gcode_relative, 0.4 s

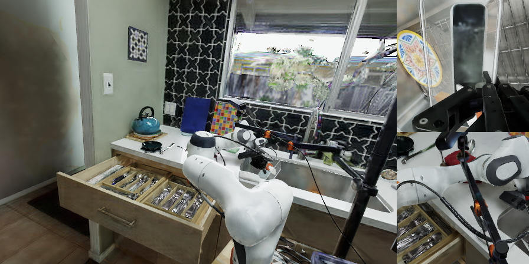R 639 182 225, 17 -56 -81, 15 83 -54, 3. Camera -484 -111 747, 77 57 -28, 62 -78 11

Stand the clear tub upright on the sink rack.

G91 G1 X0.8 Y-6.2 Z-44.3 A12.4 B9.2 C11.2 S0.3
